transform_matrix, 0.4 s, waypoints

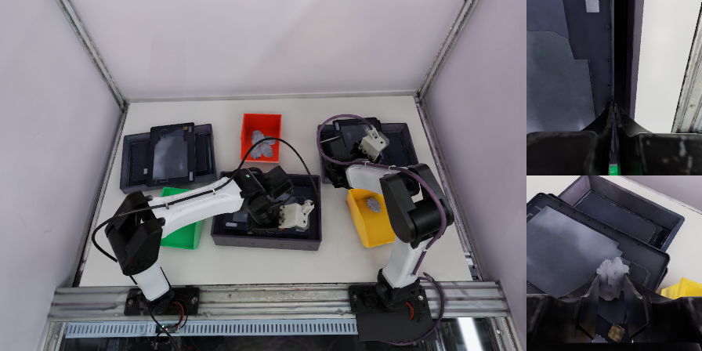R 397 -309 79, 55 -76 -33, -81 -58 -2, 29. L 175 29 89, -5 -26 -96, -99 11 2, 2. Camera -174 -1 953, 52 3 -85, -1 -100 -3
right matrix: 0.175 -0.815 0.553 0.397 -0.286 -0.579 -0.763 -0.309 0.942 -0.024 -0.335 0.079; gripper: 0.029
left matrix: -0.103 -0.994 -0.048 0.175 -0.959 0.112 -0.262 0.029 0.265 0.019 -0.964 0.089; gripper: 0.002

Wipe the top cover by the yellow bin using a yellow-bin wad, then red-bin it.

right matrix: 0.214 -0.814 0.540 0.394 -0.276 -0.581 -0.766 -0.311 0.937 0.015 -0.349 0.076; gripper: 0.012
left matrix: -0.103 -0.994 -0.048 0.176 -0.959 0.112 -0.262 0.030 0.265 0.019 -0.964 0.089; gripper: 0.014
